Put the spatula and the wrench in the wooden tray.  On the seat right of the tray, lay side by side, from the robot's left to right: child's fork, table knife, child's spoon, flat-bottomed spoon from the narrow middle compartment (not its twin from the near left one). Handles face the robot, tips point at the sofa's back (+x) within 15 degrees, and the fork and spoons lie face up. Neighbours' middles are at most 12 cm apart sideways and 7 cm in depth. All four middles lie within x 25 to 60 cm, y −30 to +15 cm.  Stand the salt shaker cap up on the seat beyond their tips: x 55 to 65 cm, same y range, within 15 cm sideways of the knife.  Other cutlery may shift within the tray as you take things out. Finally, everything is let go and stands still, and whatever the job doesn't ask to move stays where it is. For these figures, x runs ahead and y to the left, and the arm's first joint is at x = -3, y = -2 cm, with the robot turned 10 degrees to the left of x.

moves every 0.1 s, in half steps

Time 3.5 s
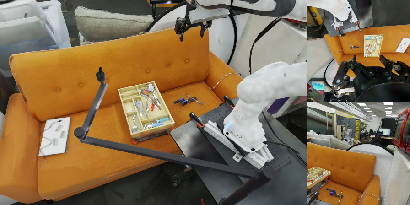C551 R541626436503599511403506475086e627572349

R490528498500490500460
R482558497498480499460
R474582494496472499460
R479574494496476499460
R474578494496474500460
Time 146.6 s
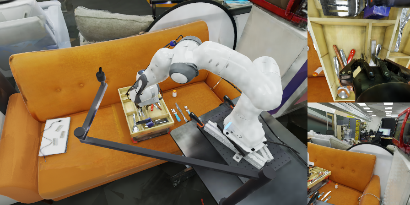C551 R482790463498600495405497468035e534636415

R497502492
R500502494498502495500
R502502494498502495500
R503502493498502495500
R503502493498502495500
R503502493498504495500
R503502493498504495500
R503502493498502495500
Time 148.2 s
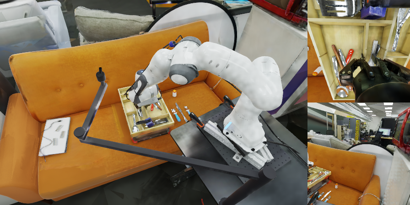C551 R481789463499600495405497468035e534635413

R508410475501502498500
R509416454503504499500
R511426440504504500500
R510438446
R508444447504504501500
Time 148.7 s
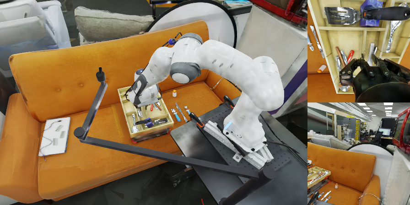C551 R481783458499600499405499468035e533629408

R505448448
R502450451501504503500
R501450453
R502452456501504503500
R509456465
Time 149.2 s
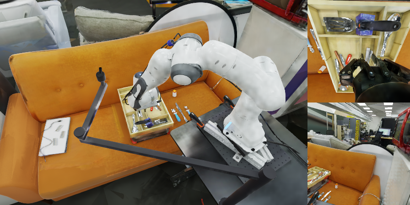C551 R479781452498600501405499468035e533626404

R515458472502506501500
R518460475501506503500
R518460481
R518462488
R516462491
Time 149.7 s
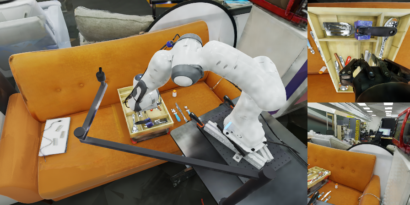C551 R479780449498600503405499469035e533625401

R516462493
R516464493
R516464493
R514466492
R512474492
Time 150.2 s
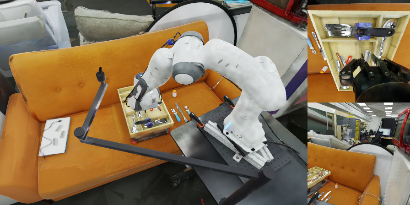C551 R480777448497600503405498470035e533622401

R510482495
R507494498
R504502501
R501506503
R499508504
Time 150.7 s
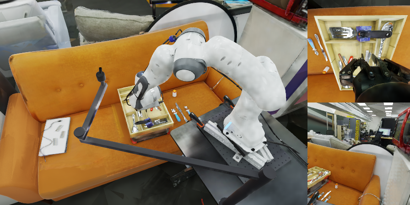C551 R482775448497600502404498471035e534619401

R497506503
R495506502
R495506502
R495506502
R496506505
R496506505
R490520498501498498490
R481532493503498499490
R484544492503498499492
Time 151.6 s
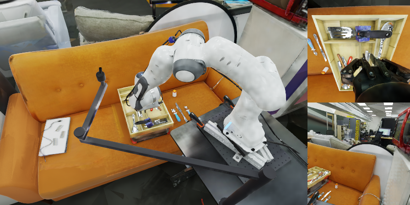C551 R481777447497600502404498471024e534620402

R488550493
R493552497
R494548500
R493538502
R491532501
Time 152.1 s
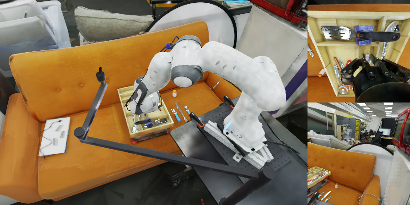C551 R481784446498600502405499469025e532627401

R491528501
R493526502
R493526502
R495520502
R495518502
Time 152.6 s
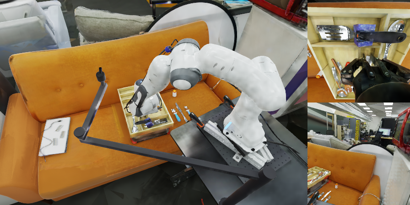C551 R480788446498600503405499469025e532631402

R495518502
R493514502
R495510502
R495508502
R495506502
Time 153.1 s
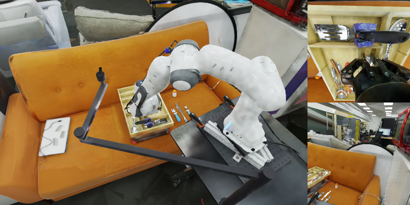C551 R480789446498600503405499469025e531632402

R496504500
R496504500
R496504500
R497504501
hold
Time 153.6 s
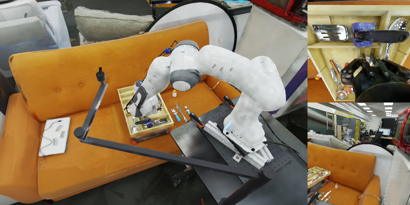C551 R480790446498600503404499470025e531633402

hold
hold
hold
R500500500498500499475
R500500500498500499475
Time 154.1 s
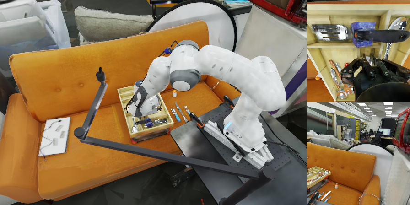C551 R480790446497600503404498471018e531633402

R501500498498500499477
R501500496498500499486
R501500496498500499486
R501500496498500499486
R501500496
R501500496
R501500496
R501500496
R501482496
R503464499
R503446499
R504428501
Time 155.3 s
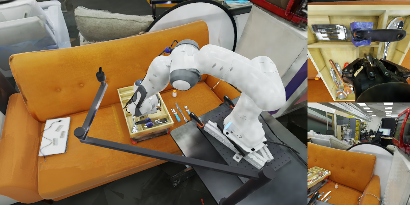C551 R478788446497600502404498471014e532631402

R507404505
R514386508
R516404504
R520428499
R524454494504496495490
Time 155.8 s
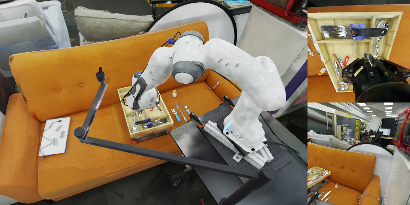C551 R477776447496600500404496473014e533622402

R525472497504496495490
R524478499504496495490
R521478502506496496490
R514478501505498498490
R508480501
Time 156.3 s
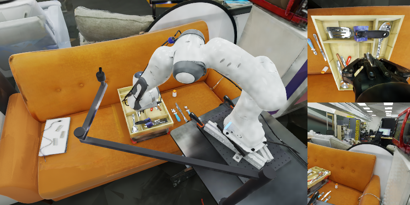C551 R479774447498600502404498471014e534620400

R502488501
R501494503
R499500504
R499504504
R497506503
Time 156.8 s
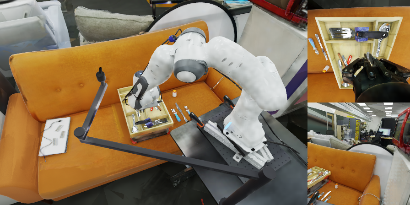C551 R480773447498600502404499471014e534618399

R495506502
R496506500
R496506500
R496506500
R496506500
R496506500
R526506506499498497490
R555506513
R584506520496496494490
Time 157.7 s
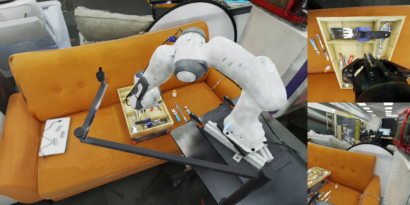C551 R483774448499600503404500472014e534618400

R579502518495496496490
R584492516493496495490
R584484511493496497490
R591478510493494497490
R576476504492494499490
